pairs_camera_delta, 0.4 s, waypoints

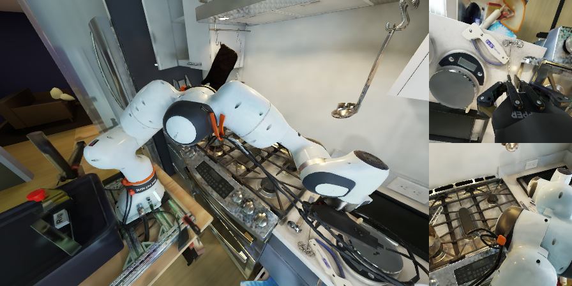R 395 318 531, 3 81 58, -80 -34 50, 16. Camera 639, -3 -81 -58

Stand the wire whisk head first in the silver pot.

position x=+3 y=+35 z=+23 rotation rx=+0.0 ry=+0.4 rz=-0.3 grip=+1
